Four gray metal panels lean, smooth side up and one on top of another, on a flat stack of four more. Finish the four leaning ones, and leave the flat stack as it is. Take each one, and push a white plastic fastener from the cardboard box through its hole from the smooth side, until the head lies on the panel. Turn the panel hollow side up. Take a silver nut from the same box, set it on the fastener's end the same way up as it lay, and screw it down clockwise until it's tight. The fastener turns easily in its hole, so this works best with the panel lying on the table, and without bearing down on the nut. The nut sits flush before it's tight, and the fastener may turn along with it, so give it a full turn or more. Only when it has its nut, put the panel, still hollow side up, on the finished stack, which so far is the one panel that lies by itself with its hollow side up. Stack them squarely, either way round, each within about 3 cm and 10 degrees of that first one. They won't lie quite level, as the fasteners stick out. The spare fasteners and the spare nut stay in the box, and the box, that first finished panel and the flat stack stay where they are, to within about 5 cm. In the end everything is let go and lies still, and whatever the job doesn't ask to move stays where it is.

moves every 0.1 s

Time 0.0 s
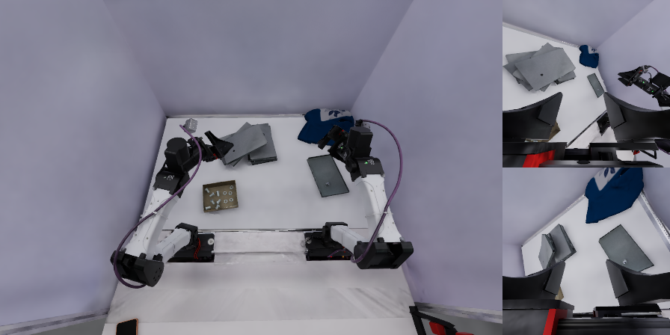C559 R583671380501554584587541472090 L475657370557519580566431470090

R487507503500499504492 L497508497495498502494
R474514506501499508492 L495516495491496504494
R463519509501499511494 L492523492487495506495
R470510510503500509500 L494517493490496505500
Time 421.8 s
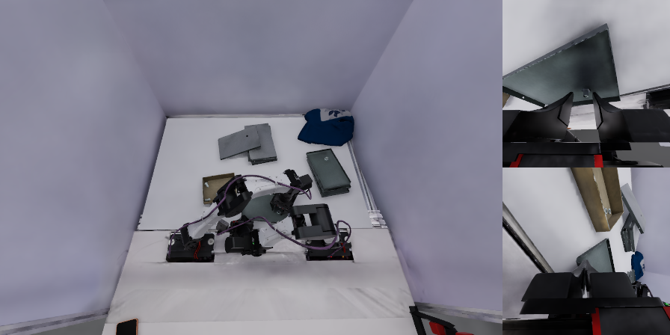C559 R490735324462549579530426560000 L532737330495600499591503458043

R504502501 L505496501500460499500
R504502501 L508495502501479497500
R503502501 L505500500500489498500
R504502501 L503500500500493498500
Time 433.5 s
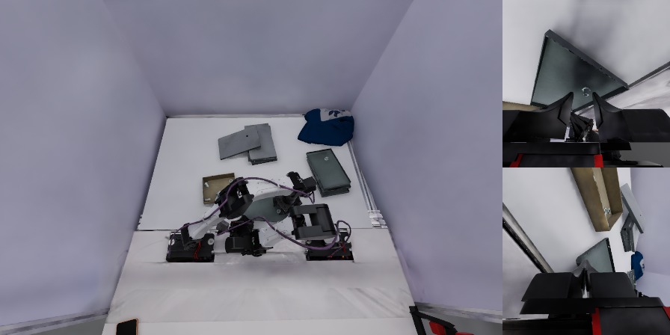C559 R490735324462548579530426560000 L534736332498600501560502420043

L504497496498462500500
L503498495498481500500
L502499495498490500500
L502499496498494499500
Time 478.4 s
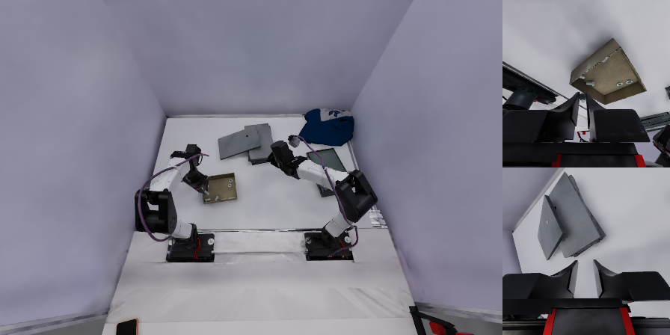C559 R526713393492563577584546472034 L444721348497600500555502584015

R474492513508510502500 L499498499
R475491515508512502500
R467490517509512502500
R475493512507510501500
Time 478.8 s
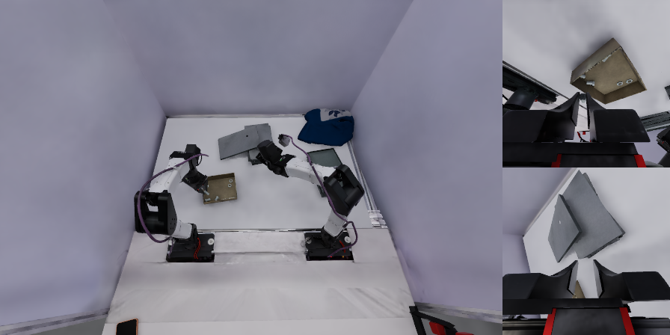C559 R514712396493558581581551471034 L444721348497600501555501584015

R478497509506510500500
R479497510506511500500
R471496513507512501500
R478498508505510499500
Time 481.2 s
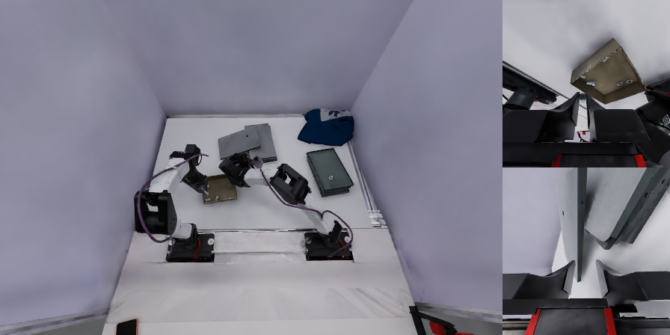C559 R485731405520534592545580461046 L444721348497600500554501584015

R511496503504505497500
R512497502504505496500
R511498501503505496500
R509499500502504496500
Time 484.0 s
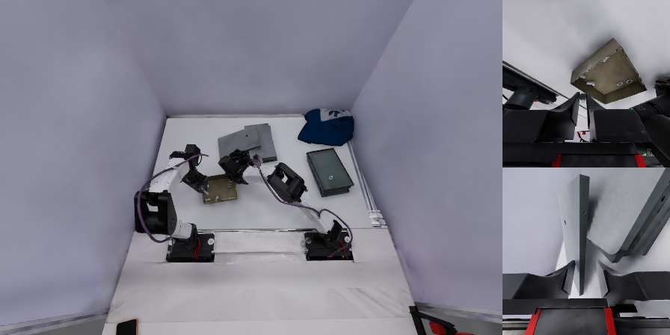C559 R487732412528528592542582462046 L444721348497600500554501584015

R498491514502502504500
R498490512502502504500
R498489509502501503500
R498489507502501503500
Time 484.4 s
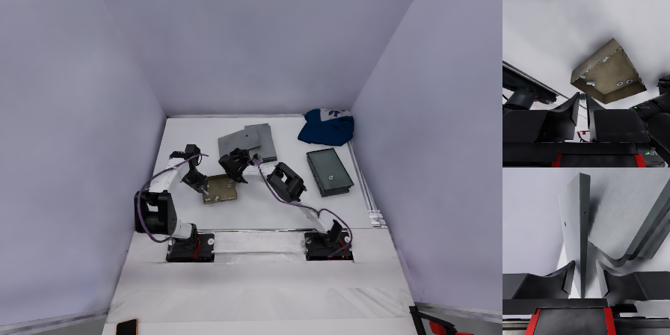C559 R487732414528528592541583462046 L444721348497600500554501584015

R498490506501501503500
R498490506501501503500
R498490506501501503500
R499492505501501503500
R501496503
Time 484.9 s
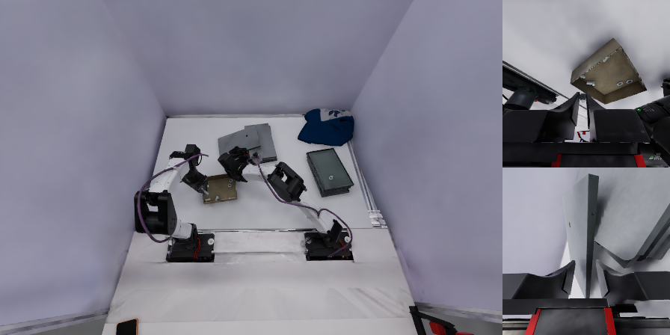C559 R486730415528527592540584463046 L444721348497600500554501584015

hold
hold
hold
R498499500
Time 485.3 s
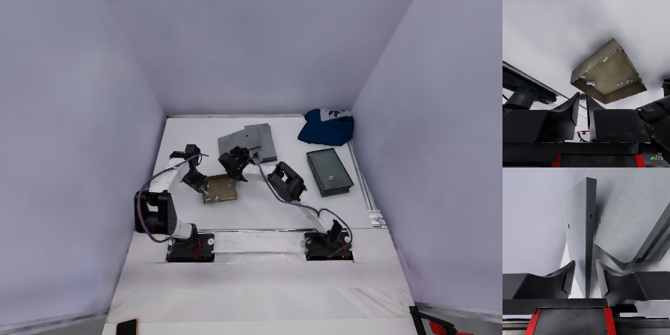C559 R487730415529528592539584462046 L444721348497600500554501584015

R498498500
R498498500
hold
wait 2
R498497499500499500491
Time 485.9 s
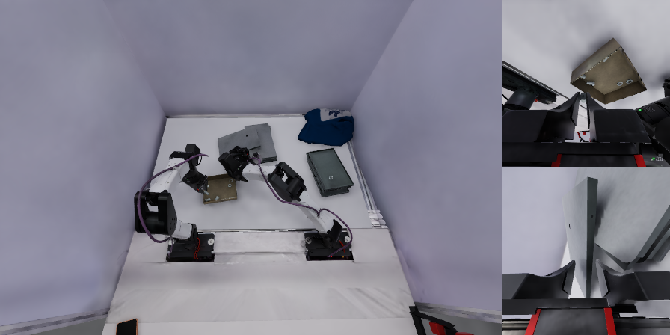C559 R486730415529528592539584462045 L444721348497600500554501584015

R497494499500499500491
R498494499500499500460
R498494499500499500462
R498495499500499500474
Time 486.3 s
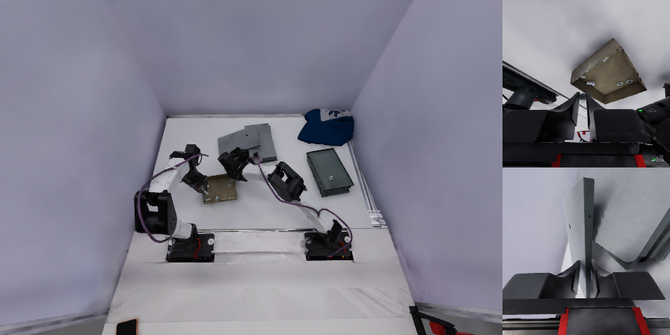C559 R486729416529528592537585463023 L444721348497600500554501584015

R498497499499499499477
R499497499499499498477
R499497499499499498477
R499499498
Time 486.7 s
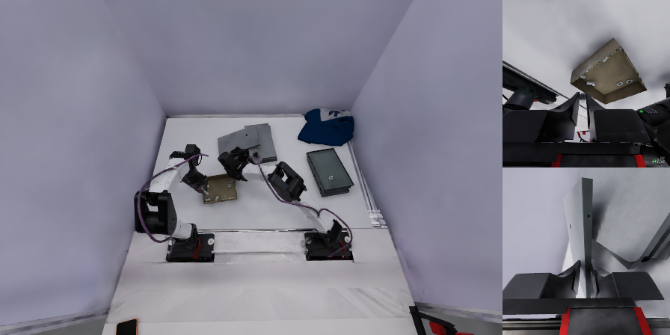C559 R486729416529527592537585463022 L444721348497600500554501584015

R500500498
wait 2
R497489498
R493478497
R490467497
R490461496
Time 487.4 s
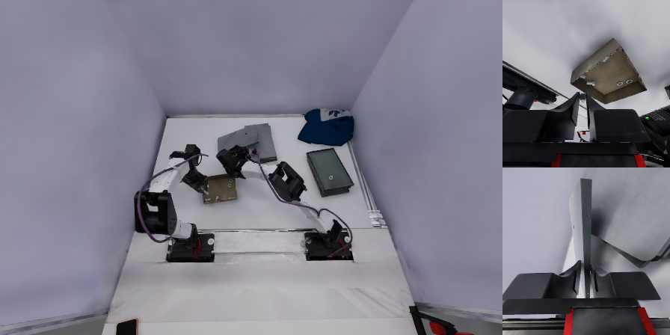C559 R485724417529528592538584462018 L444721348497600500554501584015

R489459493500499500481
R490460490499499500484
R493462486497499500487
R495461483495498500488
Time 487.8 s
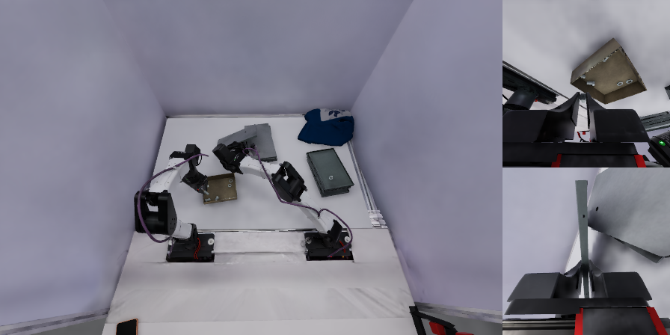C559 R483715416529530591541582460012 L444721348497600500554501584015

R500458479492497503489
R504454477490497506489
R510450473487496508490
R515448471485496511490
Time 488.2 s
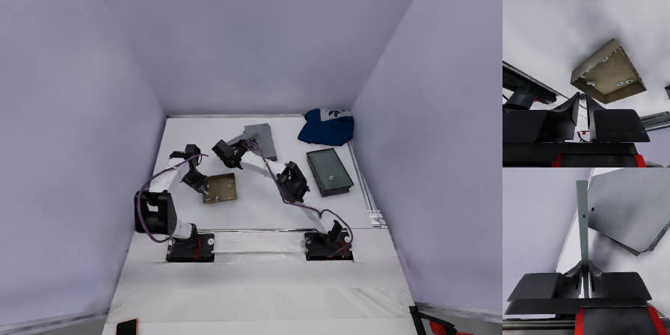C559 R485710410526544586548571449012 L444721348497600500554501584015

R520447470484498514490
R524445471483499516490
R516452482490501516490
R519454485490503518490
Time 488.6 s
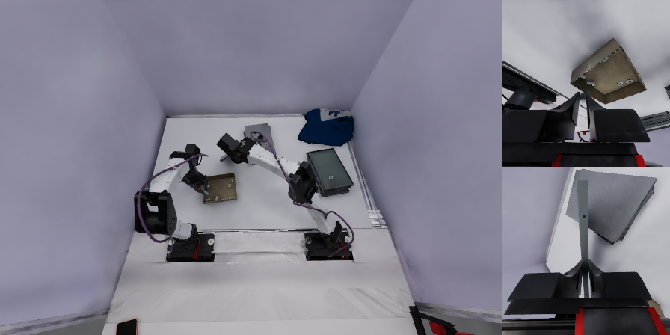C559 R491703399520564574551558436012 L444721348497600500554501584015

R521456486489504519490
R523457482485504520490
R524454480484504522490
R524454479484505523490
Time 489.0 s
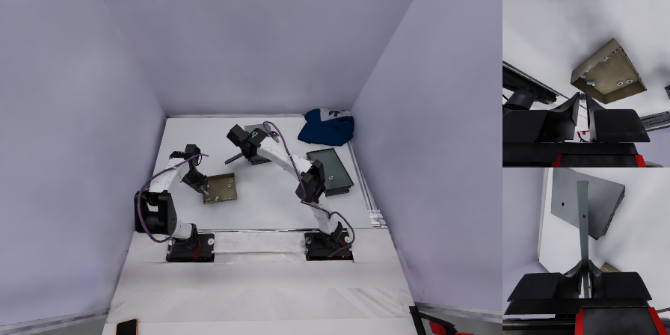C559 R500698391514580558547546425012 L444721348497600500554501584015

R522457477483505524490
R521462476483505525490
R519469475482505525490
R518474475482505525490
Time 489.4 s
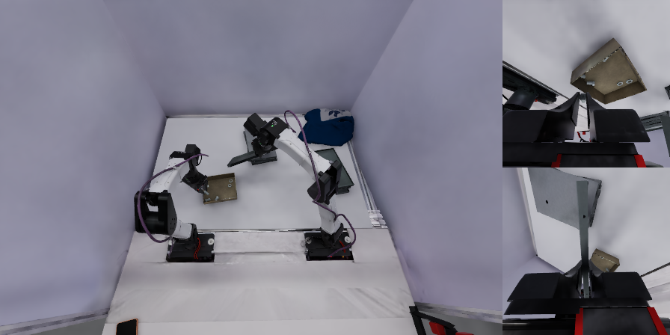C559 R510689383502592539538536415012 L444721348497600500554501584015

R517479474481505524490
R515482475481505525490
R514483475482505526490
R512484476483505526490 L514495503501505495490
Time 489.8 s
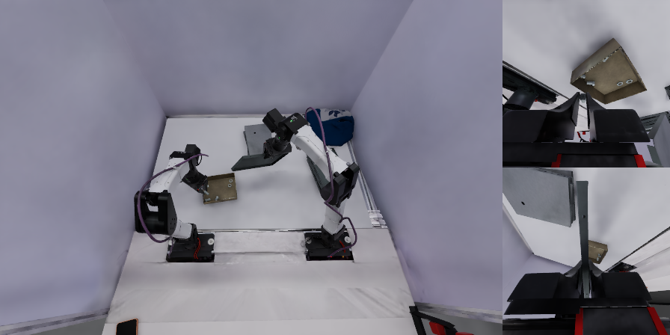C559 R519687375488598518529521407012 L444721348497600500554501584015

R510484477485505526490 L529491507502510491490
R502484483490504523490 L532489508502511489490
R501486484490504523490 L540484512504514487490
R501488485490505524490 L544481514505516485490
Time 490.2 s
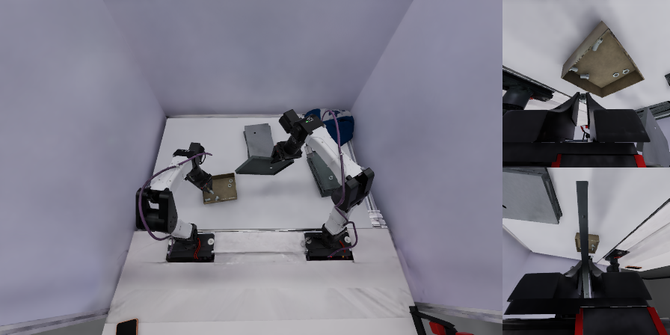C559 R526685367474596504523511403012 L452719350506600501560496580015

R500489489491505523490 L540482513505515487490
R501489490492506524490 L543482512504516486490
R500487490493506526490 L544482511504516485490
R498489491494506524490 L540483511504515486490
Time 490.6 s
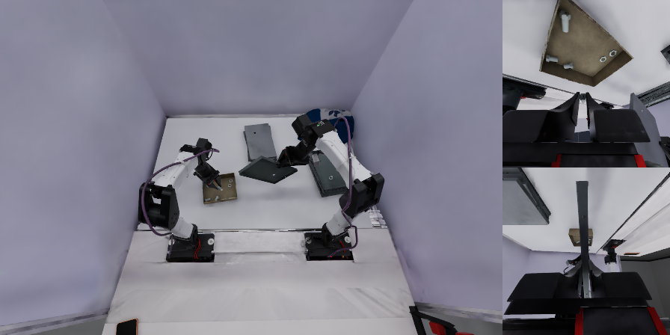C559 R532686361461592495516501401012 L463715353518598501569487571015

R500488490494506526490 L544481511505516485490
R500487491494507527490 L546480513506517484490
R498488492494506526490 L543481513506516485490
R500487491494507526490 L546480514506516483490
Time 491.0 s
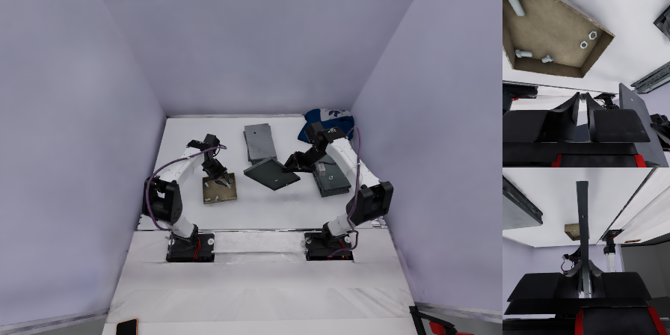C559 R536687356448585490510495401012 L473712355530595498575477562015

R500486490494507528490 L547479514507517482490
R499487491494506527490 L544480513507515484490
R501486490494507528490 L547479513508517483490
R502485490494507529490 L549477513508517482490
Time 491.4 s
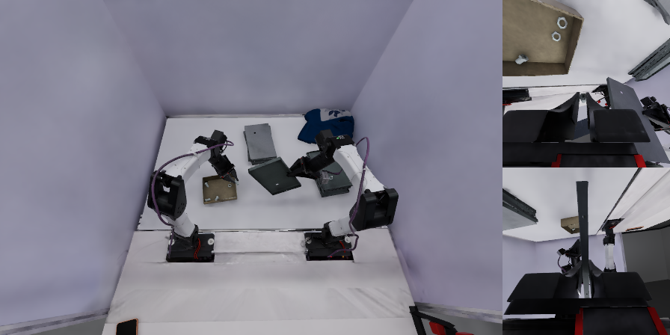C559 R540687352435575488505489401012 L484709358541591496579467552015

R501486490494507527490 L545479513507516483490
R497484496496505522490 L547478513507517481490
R492482500498503517490 L549477512507517481490
R490483502498502515490 L545478511507516482490
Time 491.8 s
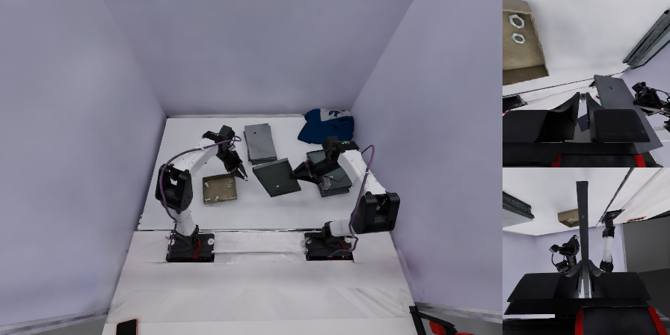C559 R542687349427568489504488401012 L495705361552585492580456541015

R491486502497503513490 L548476510508517481490
R492487503497503512490 L546476509507517481490
R492488503497504511490 L544476509507516482490
R493488503497503511490 L534480506506513485490
